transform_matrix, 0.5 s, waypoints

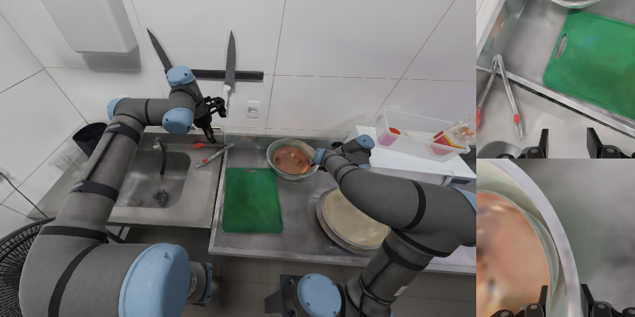R 614 -427 115, 22 38 -90, -45 -78 -44, 34. L 504 130 408, 23 -16 -96, -90 -42 -14, 40. Camera -65 -21 938, 65 4 -76, 7 -100 0
right matrix: 0.864 -0.452 0.221 0.614 -0.503 -0.777 0.378 -0.427 0.000 -0.438 -0.899 0.115; gripper: 0.034
left matrix: 0.380 -0.897 0.225 0.504 -0.893 -0.419 -0.164 0.130 0.241 -0.139 -0.960 0.408; gripper: 0.040

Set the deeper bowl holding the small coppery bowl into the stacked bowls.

right matrix: 0.864 -0.454 0.217 0.613 -0.503 -0.777 0.379 -0.425 -0.004 -0.437 -0.900 0.108
left matrix: 0.381 -0.897 0.225 0.504 -0.892 -0.421 -0.165 0.130 0.242 -0.138 -0.960 0.408
